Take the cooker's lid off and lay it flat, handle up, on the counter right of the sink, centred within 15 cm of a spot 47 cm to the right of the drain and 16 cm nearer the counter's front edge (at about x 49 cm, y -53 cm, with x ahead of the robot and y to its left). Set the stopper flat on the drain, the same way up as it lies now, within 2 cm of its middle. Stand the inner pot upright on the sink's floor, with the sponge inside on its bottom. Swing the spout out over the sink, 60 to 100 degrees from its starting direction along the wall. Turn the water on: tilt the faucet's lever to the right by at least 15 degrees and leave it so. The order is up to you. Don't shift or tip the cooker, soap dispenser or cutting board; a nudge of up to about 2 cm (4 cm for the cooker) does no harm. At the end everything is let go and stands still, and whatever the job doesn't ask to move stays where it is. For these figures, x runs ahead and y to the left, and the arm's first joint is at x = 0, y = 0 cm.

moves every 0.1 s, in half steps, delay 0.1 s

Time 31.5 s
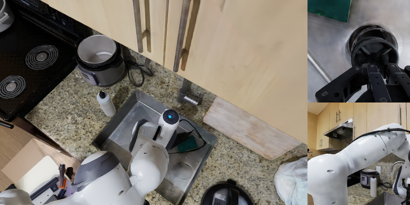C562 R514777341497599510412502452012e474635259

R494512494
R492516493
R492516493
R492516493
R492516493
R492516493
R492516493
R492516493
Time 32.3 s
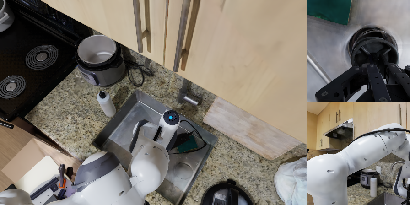C562 R515777341497599510412502452012e474635259

R492516493
R492516495
R492516495500500504527
R492516495500500504527
R492516495500500504526
R490514493498502504518
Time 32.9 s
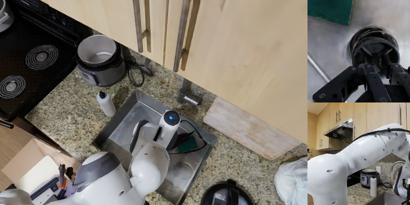C562 R515777341497599510412502452025e474635259

R490512495498502504509
R494504500
R500494504
R504490504
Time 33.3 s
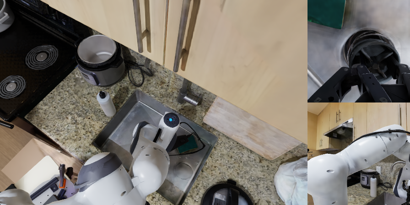C562 R513780339495599510412500453039e475637259

R504490504
R504490504
R504490504
R504492502
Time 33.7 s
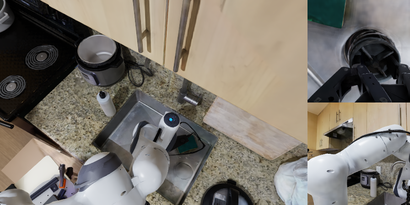C562 R513780340495599510412500453039e475637259

R502480498
R502470496
R501452492
R499440490
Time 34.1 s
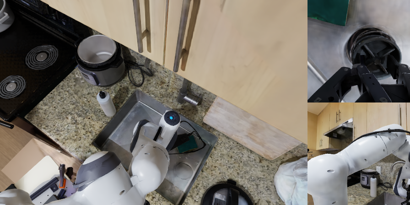C562 R514778341496599510412501453039e474635259

R484418497500500500487
R470402502500500500487
R446388520500500498490
R429378535498500494500
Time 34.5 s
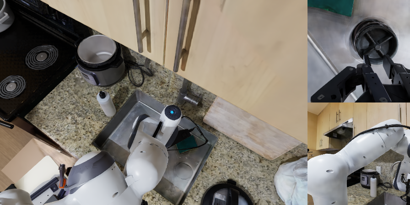C562 R514767344496599510412502453026e471628259

R419374544497502492500
R415374546497504492500
R417376546495504492500
R421378545495504490500
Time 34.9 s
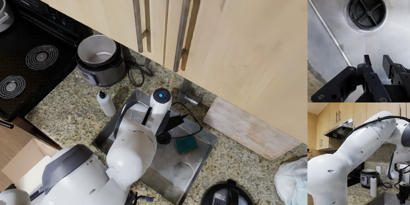C562 R503748355499599511413504451025e464616260

R425380543497506490500
R427382543497506488500
R429384543499504488500
R429384545499504486500
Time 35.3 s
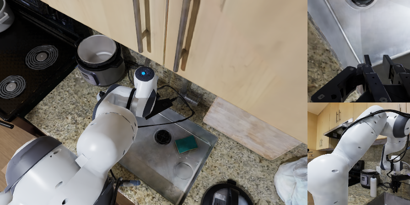C562 R491729366503599510413508451025e454606263

R427386547501502484500
R427388547501500482500
R422392549504496478500
R422394551506494476500
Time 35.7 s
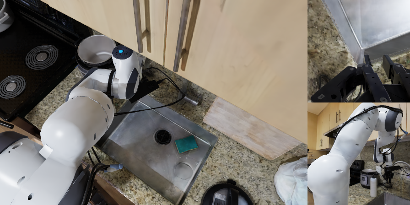C562 R479712376509599512415514449025e443598265

R425408545510490473500
R429420539512486469500
R436440528512484467500
R440452526517482465500
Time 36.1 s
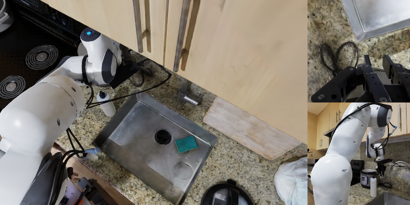C562 R464697386519597517422526443025e432592266

R440464526518482469500
R438468524518482473500
R438470524516484477500
R434472525515486481500
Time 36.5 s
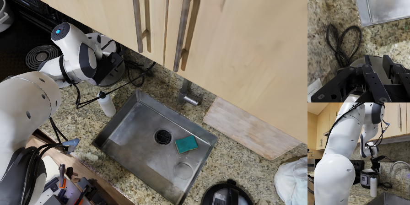C562 R453690391530592525433539437025e424588265

R430472527513488485500
R428476527513490487500
R426478529511494491500
R424480529510496495500
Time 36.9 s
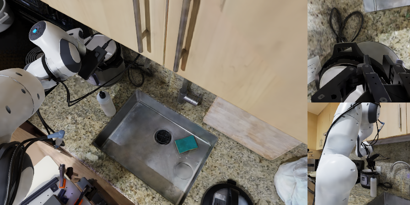C562 R440686396533589531440545434025e419587265

R428480527508496497500
R428480529506498498500
R429478533
R429478535
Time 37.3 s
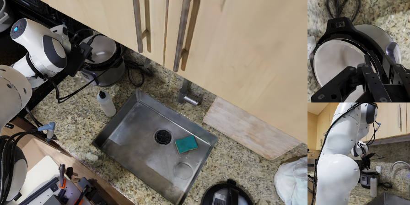C562 R426683399532588534443547433025e415586266

R435490546504502500500
R444504552
R458516555504500504500
R470522554
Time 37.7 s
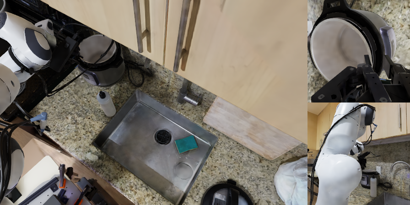C562 R414680402532588535443547433025e413587268

R489522545
R505524540
R515526537
R520526535
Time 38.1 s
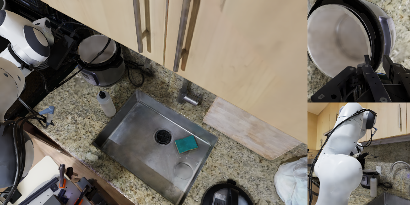C562 R410682406530589535443546432025e415590272

R520526533
R518524531
R516524531
R516522531
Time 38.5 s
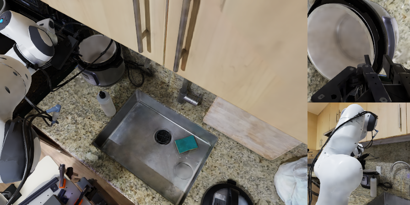C562 R412685408530589534443546432025e417592275

R514520529
R512514525
R510512523
R511508521
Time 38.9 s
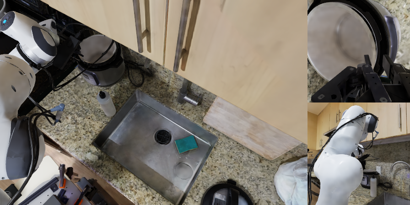C562 R412687410530589534443546432025e418593277

R511508519
R511508517
R509508515
R503506510
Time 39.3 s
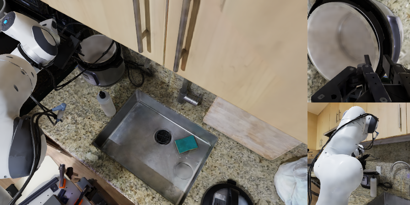C562 R413687411531588535442547433025e418594277

R501504508
R500500504
hold
hold
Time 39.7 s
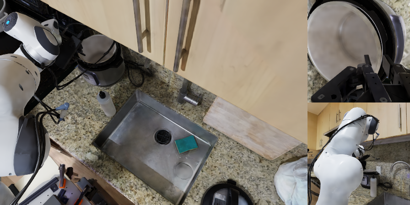C562 R414688412531588535442547434025e419595279

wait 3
R498506498
R498516498
R498522498
R496528498
R496526498
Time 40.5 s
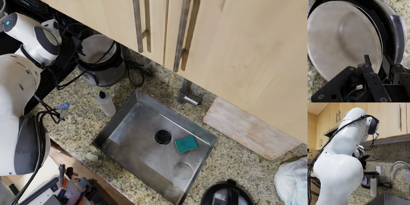C562 R414689412532588535442548434025e419595279

R496524498
R504516504
R509512513
R515508519
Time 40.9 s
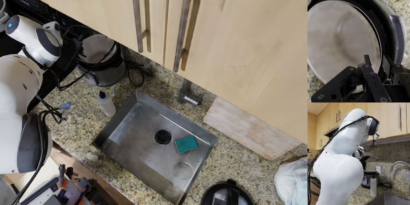C562 R414692412532588535442547434025e419596280

R514506523
R510504523
R507504521
R507502517
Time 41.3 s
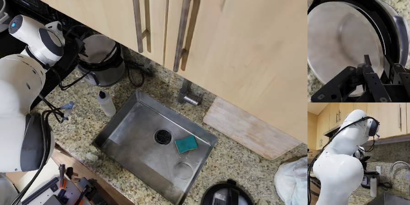C562 R416692414532588535441547434026e420597281

R507500515
R507500513
R507500513
R507500511
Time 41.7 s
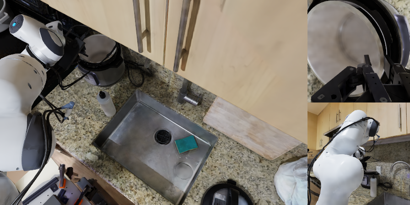C562 R416692414531588535441547434026e420597282

R507504511
R507508511
R505508508
R504506506
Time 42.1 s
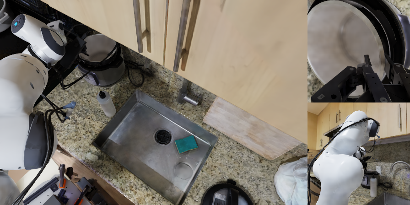C562 R417693415531588535442547434026e421598282

R498504502500498500474
R498504498500498500474
R498506496500498500477
R504502496502500500486
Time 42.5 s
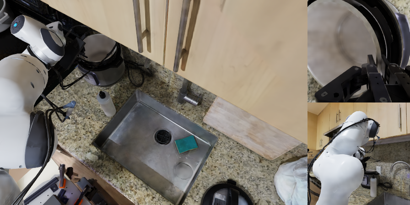C562 R415694415531588535443547433012e420598283

R508500497504502500490
R508500497504502500490
R508500497504502500490
R508500497
R508500497
R508500497
R508500497
R508500497
R502480498
R498462498
R496442498
R496422496
R496404494
R497392492
